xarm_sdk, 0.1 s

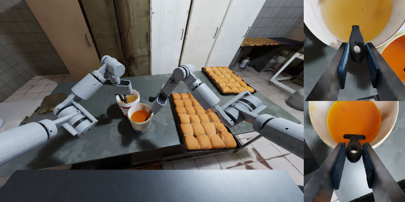R 496 -2 219, 12 37 -92, 95 -32 0, 21. L 593 198 220, 20 -3 -98, -12 -99 0, 20. Base. Camera 60 0 743, 71 0 -71, 0 -100 0
right.set_servo_cartesian([495.6, -2.0, 218.7, -179.9, -23.0, 71.2])
right.set_gripper_position(190)
left.set_servo_cartesian([592.6, 197.5, 220.0, 179.7, -11.6, -7.1])
left.set_gripper_position(185)
base.move(0.0, 0.0, 0.0)

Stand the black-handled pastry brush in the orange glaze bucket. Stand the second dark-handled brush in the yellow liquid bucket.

right.set_servo_cartesian([494.9, -0.7, 215.4, -180.0, -22.1, 71.3])
right.set_gripper_position(0)
left.set_servo_cartesian([594.6, 199.2, 216.8, 180.2, -10.7, -6.8])
left.set_gripper_position(0)
base.move(-0.1, 0.0, 0.0)
